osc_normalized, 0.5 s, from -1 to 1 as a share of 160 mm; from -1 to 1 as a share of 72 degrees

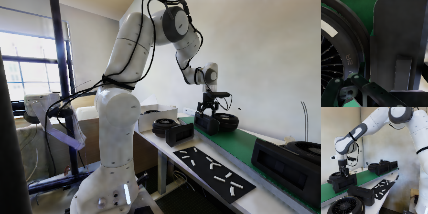R 621 144 147, 1 0 -100, -97 24 -1, 85. Camera -75 -438 381, 48 85 -20, 87 -49 1

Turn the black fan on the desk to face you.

[-0.349, 0.164, 0.253, 0.001, 0.000, -0.424, -0.92]
